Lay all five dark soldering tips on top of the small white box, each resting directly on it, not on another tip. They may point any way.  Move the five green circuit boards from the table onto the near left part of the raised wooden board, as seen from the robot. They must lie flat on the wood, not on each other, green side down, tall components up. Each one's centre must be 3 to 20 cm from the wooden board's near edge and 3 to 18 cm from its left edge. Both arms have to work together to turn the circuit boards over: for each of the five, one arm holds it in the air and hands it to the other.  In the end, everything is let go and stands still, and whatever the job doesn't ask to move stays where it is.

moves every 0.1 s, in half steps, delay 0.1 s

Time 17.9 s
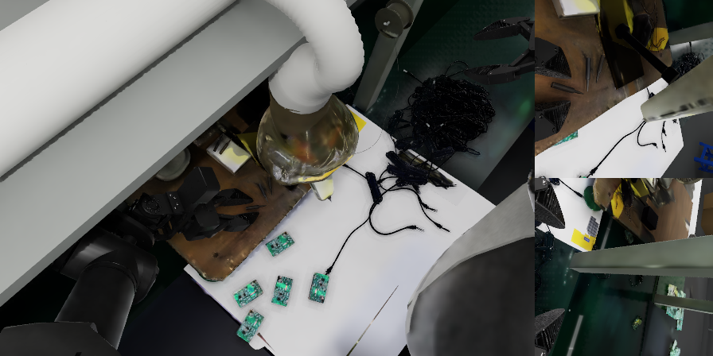C567 R597657390425559532539499592093e652638288 L491691318570564531541500409026e460595234

L500504503500498500474
L501504501500498500474
L503504497500500500483
L501504496500502500493
L501504496500500500494
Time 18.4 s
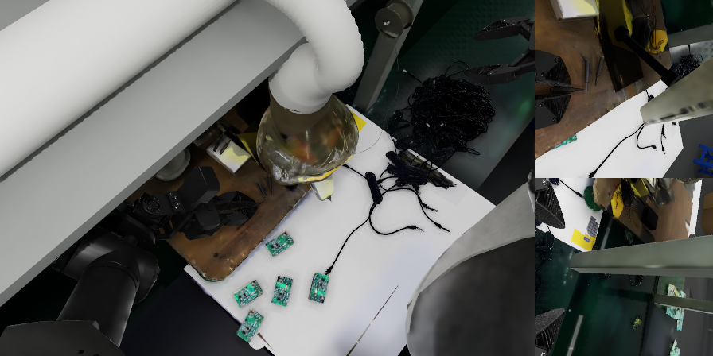C567 R597657390425559532539499592093e652638288 L491690319570564532542501409007e460595234

L500504497499500501494
L500504497
L500504497
L500504497
L500504497
L500504497
L500504497
L500504497
L500504497
L500504497
L500504497
L500504497
L497488497
L492472497
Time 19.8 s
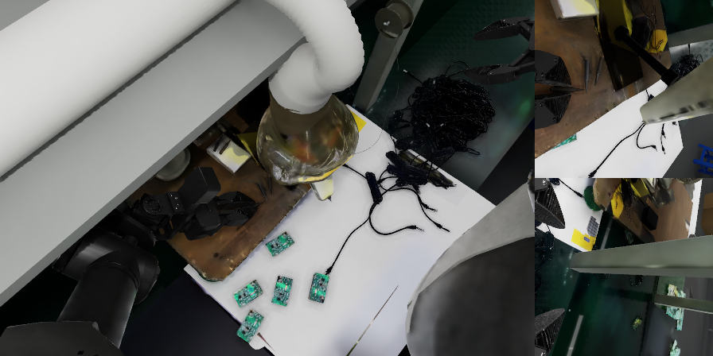C567 R597657390425559532539499592093e652638288 L491690318569564532542500409007e460594233

L474456528501482499494
L460450562503464500494
L456462584503456500494
L456474598503450500494
L463490591503452500494
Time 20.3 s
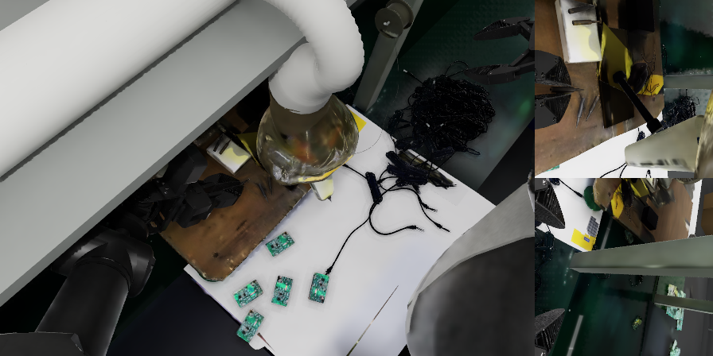C567 R597657390425559532539499592093e652638288 L482684331558565550565499424007e459590231

L471494584503458500494
L479502562501470499494
L489506544501480499494
L491512525500488500494
L498512513
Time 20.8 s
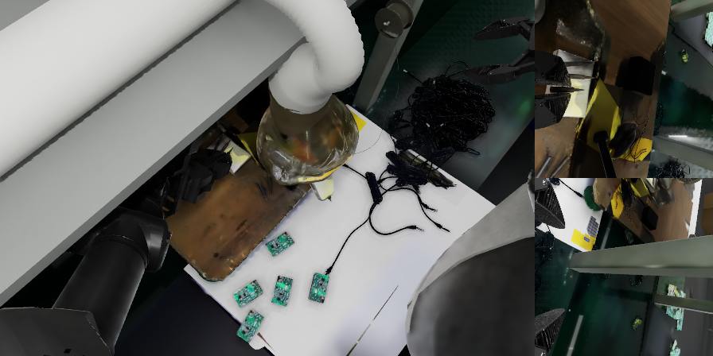C567 R597657390425559532539499592093e652638288 L475686347540565565585500448006e460591236

L497506508
L497500506
hold
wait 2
L499500501501500499514
hold
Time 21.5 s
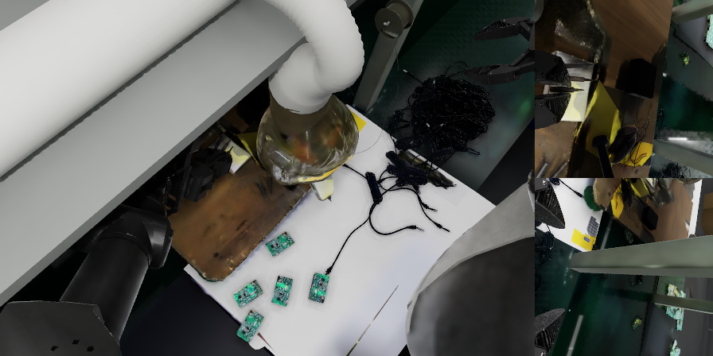C567 R597657390425559532539499592093e652638288 L475686347540564565585500448008e460592237

hold
L497502500501500501494
L496484496501500501491
L496468490500500500493
L503464486503492500500
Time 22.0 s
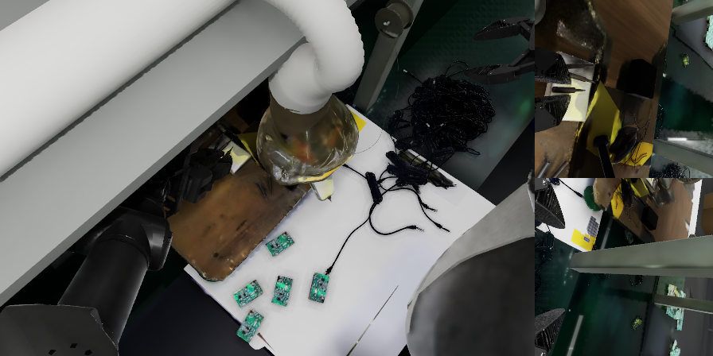C567 R597657390425559532539499592093e652638288 L474685346540565565586500448010e460591234

L512470486507484499500
L529484472509476497500
L537488467511468497500
L549492461510466496500
L553494460511464495500
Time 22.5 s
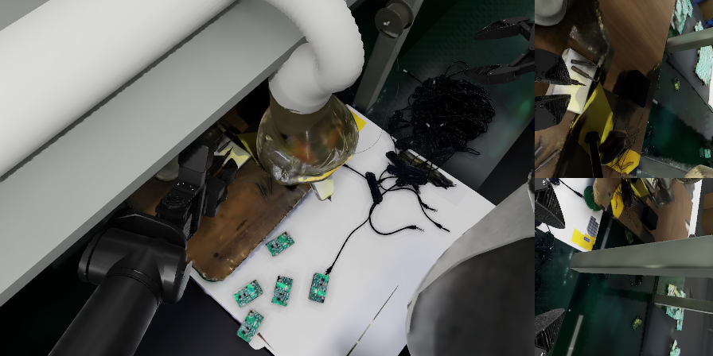C567 R597657390425559532539499592093e652638288 L478681340520560578596504473009e458590222

L554494461511464495505
L554498458511464495505
L553498460511464495506
L553502460511464495500
L551504464511468495500
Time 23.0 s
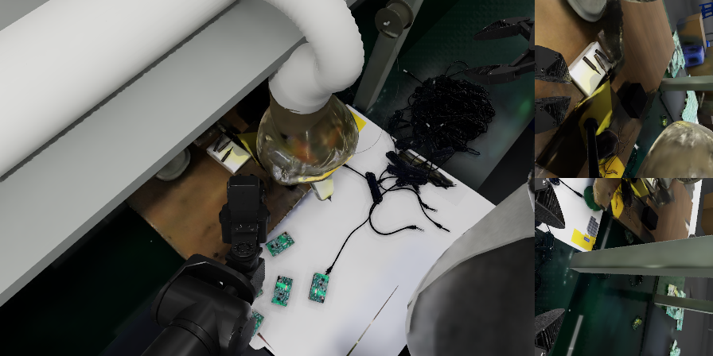C567 R597657390425559532539499592093e652638288 L487680330490550586599504509015e460598213

L550508465510470493500
L540514475509478494500
L534520484506486494500
L516512493503492497500
L506502500
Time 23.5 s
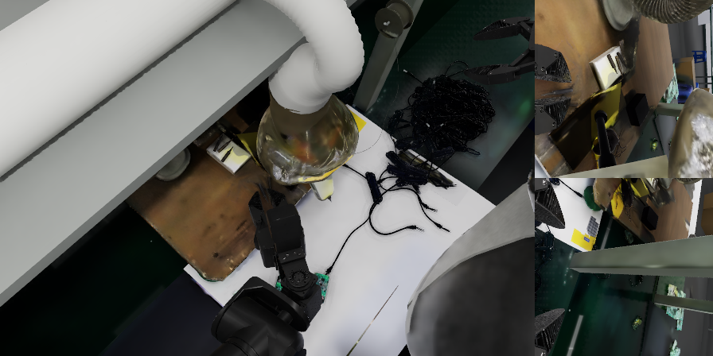C567 R597657390425559532539499592093e652638288 L495684324476546585596500527016e464608214

L497494506
L499494504
L500494506
L501494504
L500496503
hold
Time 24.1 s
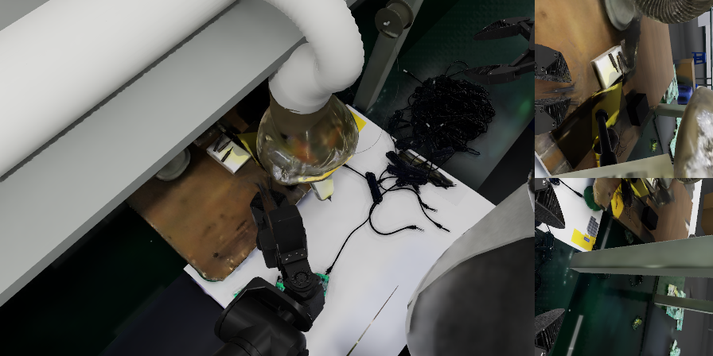C567 R597657390425559532539499592093e652638288 L495684324475545586596500528016e464610215

hold
L497516511
L494536523
L495536521
L496528515
L498516507
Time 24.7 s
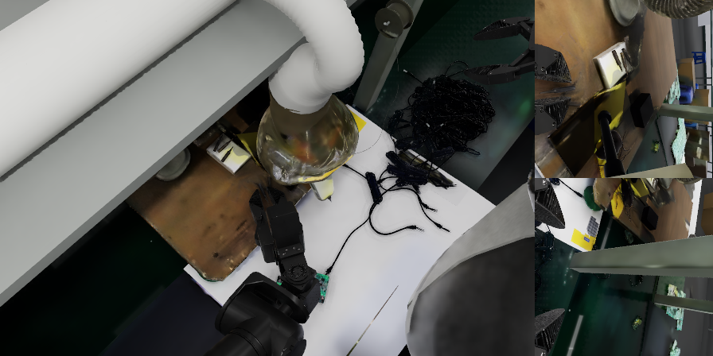C567 R597657390425559532539499592093e652638288 L494689328475545586596500528016e465612218

L499512501
L500506500500500500484
L500504500499500501484
L501504499497500500490
L501504499499500499495
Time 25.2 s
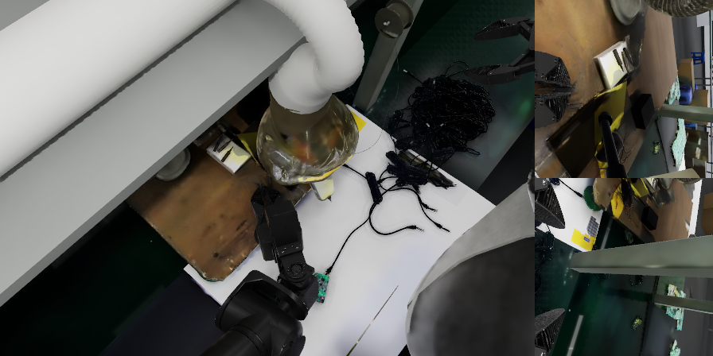C567 R597657390425559532539499592093e652638288 L494690329475545586596500528005e466613219

L501504499499500499495
L500504497499500501495
L500504497
L500504497
L500504497
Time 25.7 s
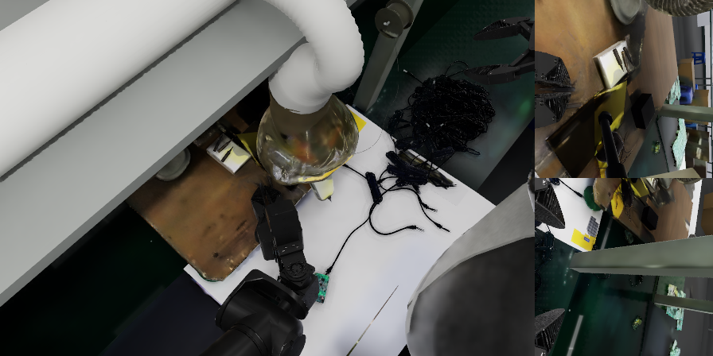C567 R597657390425559532539499592093e652638288 L494690329475545586596500528005e465612218

L500504497
L500504497
L500504497
L500504497
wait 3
L501484496
L502466490499502499495
L491452508496518499495
L480444531496534501495
L463448545497538503495
L463462548494540503495
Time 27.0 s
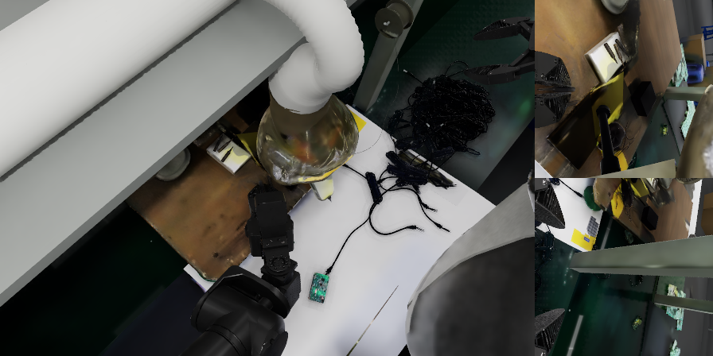C567 R597657390425559532539499592093e652638288 L493685330494552585600500506005e461602216

L457474550494540506495
L457476553496540504495
L460480553496540504495
L460482556496540504495
L462486553496538504495
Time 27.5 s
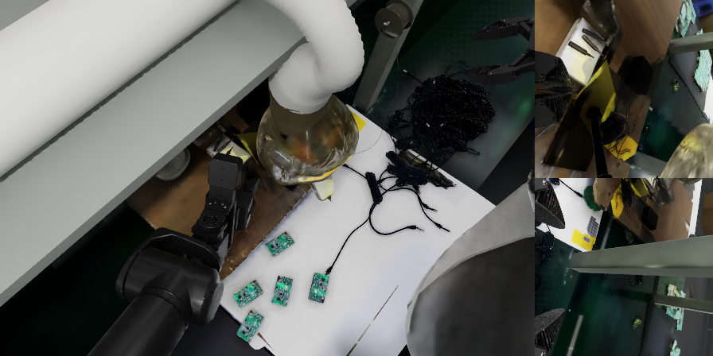C567 R597657390425559532539499592093e652638288 L486684340526559576595499468005e458592223

L465488550496536504495
L473492541497526506495
L480496534500516506495
L493500521501510501495
L498506516503506500495
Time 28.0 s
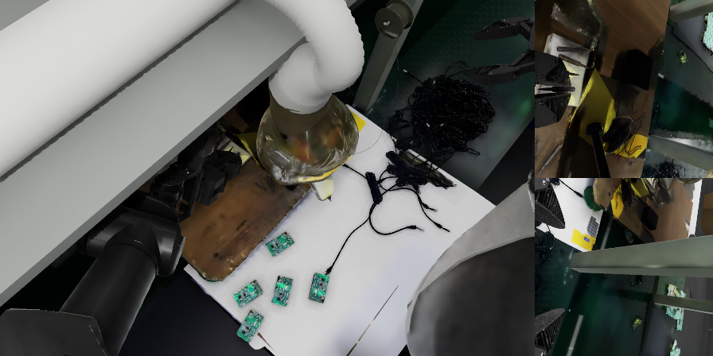C567 R597657390425559532539499592093e652638288 L480686346540564566586499449005e459591235

L501502510
L504500504
L504498501
L504498501
L504498501
L504498501
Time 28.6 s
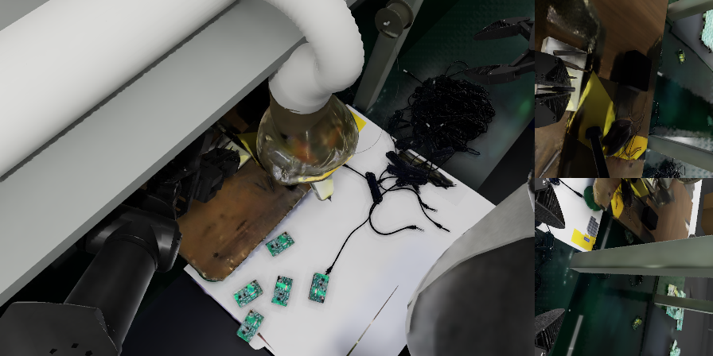C567 R597657390425559532539499592093e652638288 L480686347540563566586500448005e460592236

L504498501
L504498501
L504498501
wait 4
L501500501500500500514
L501500501500500500505
L499500501
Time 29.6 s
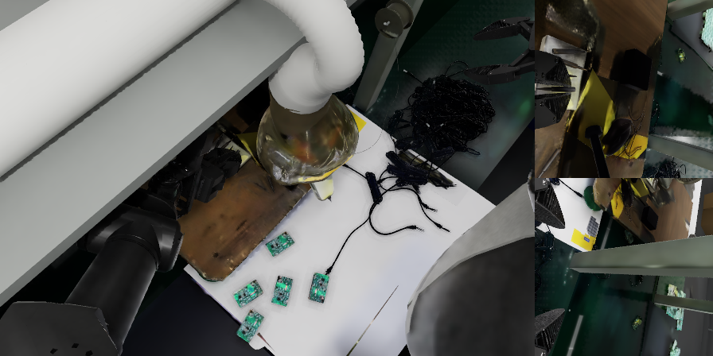C567 R597657390425559532539499592093e652638288 L481686347541563566585500448011e460591236

L496500501
L493482498
L490466493
L500464486504492499500
L513474479507486499500
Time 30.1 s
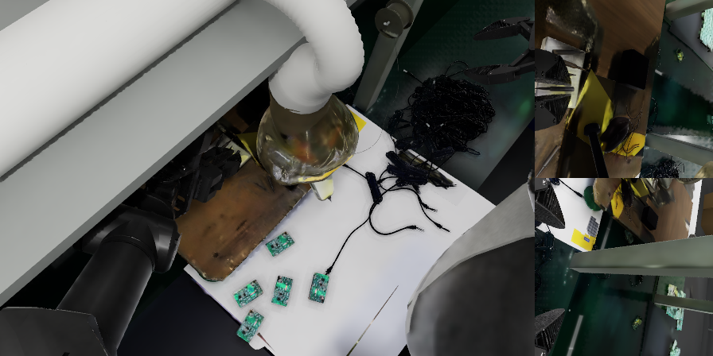C567 R597657390425559532539499592093e652638288 L480682346539562568587501450009e459590232

L534488464510480496510
L543490458514472495510
L556500448514468492515
L562504446513468490511
L559506449511472492513
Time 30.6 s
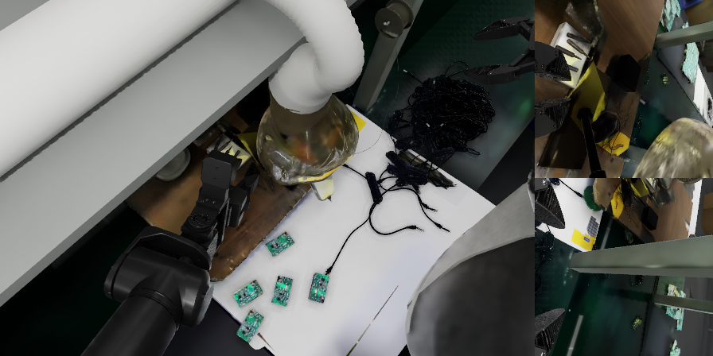C567 R597657390425559532539499592093e652638288 L489679337521552583597502475024e458593218

L553508454511474492509
L540520467509480494508
L529530475504488496500
L514520489
L504510496
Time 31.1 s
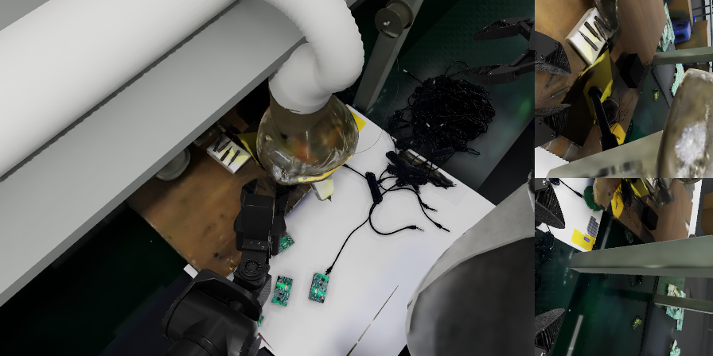C567 R597657390425559532539499592093e652638288 L498683329510545589599500489035e460600213

hold
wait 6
L500518511
L503538520
L504538518
L504528513
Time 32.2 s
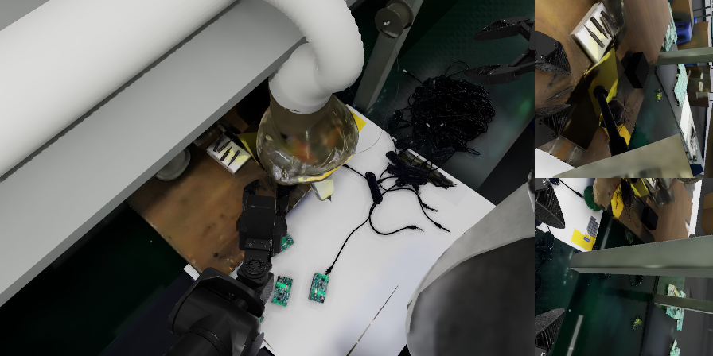C567 R597657390425559532539499592093e652638288 L498689332509545589599500490035e461604216

L500514508
L500510503
L500506500499500499464
L501506499497500500464
L501506499497500500475
